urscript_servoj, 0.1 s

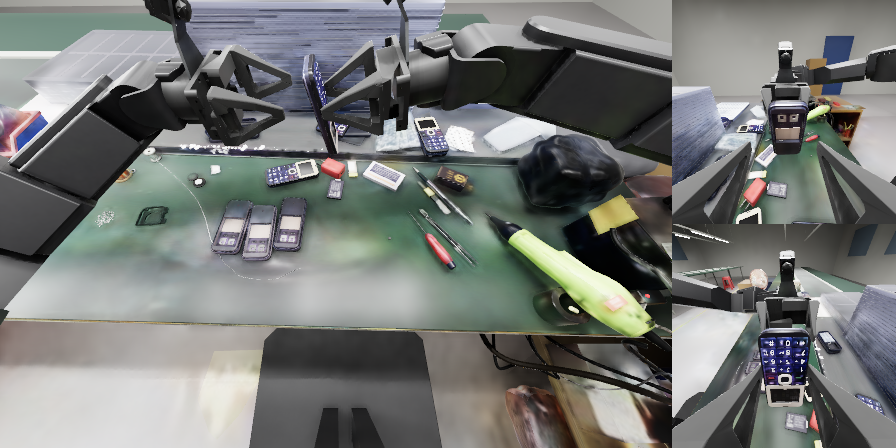R joints -76 39 81 -103 -81 27 17, 501 30 219, -1 97 -23, 100 0 -1, 52. L joints 47 -46 -43 94 81 -56 -23, 507 99 222, -2 -100 0, -100 2 -1, 75. Torso joints 120. Base. Camera 219 24 382, 50 0 -87, 0 -100 -1
servoj([-1.3246, 0.6734, 1.4053, -1.8053, -1.4202, 0.4630, 0.2927]) # right
rq_move(122) # right
servoj([0.8263, -0.7958, -0.7571, 1.6376, 1.4214, -0.9753, -0.4095]) # left
rq_move(65) # left
set_torso([0.120])
set_base([0.000, 0.000, 0.0000])

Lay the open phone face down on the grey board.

servoj([-1.2914, 0.6746, 1.3779, -1.7855, -1.4037, 0.4847, 0.2201]) # right
rq_move(224) # right
servoj([0.8249, -0.7735, -0.7517, 1.6376, 1.4214, -0.9551, -0.4358]) # left
rq_move(62) # left
set_base([0.000, 0.000, 0.0002])
